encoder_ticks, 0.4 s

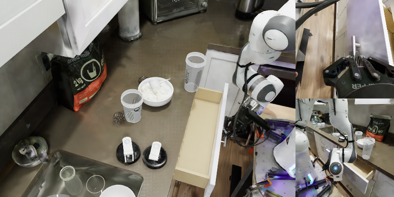R joints 3 28 -37 -162 100 120 -51, 266 -57 -124, 42 54 -73, 86 2 51, 13. Camera 402 688 836, 23 -65 -72, -94 -33 0
2087,2363,1631,204,3182,3415,1470,13

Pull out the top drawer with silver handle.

2086,2356,1614,189,3146,3431,1487,0
